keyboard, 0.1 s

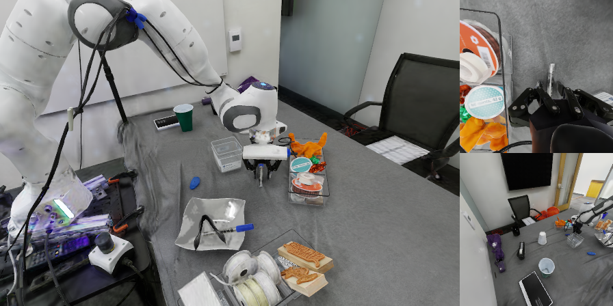R 78 590 696, 0 100 1, -99 0 14, 40. Camera 608, -4 57 82, 100 7 0

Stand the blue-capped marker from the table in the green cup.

> z6
